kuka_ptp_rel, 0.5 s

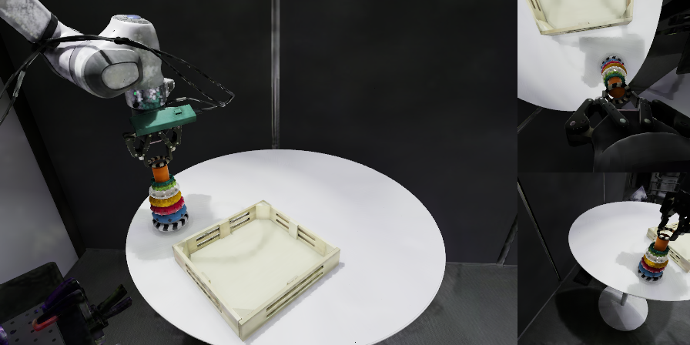R joints -27 3 47 -137 13 146 -69, 489 203 210, 7 19 -98, -98 18 -3, 59. Camera 191 -506 568, 60 64 -49, 72 -69 -2

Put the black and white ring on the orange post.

PTP_REL {A1 1.71, A2 4.57, A3 -1.92, A4 -1.26, A5 -4.67, A6 4.88, A7 2.72}
GRIP(42.7)
